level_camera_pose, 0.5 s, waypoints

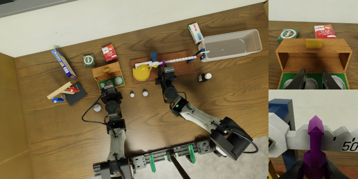R 139 775 192, -15 17 97, 99 -3 16, 24. L -137 815 100, -26 37 89, 96 0 28, 17. Camera 935, -1 100 9, 100 1 0
R535694298485517597599497516024 L466704275474537589596500528017

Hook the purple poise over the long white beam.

R538689298483514598598500517000
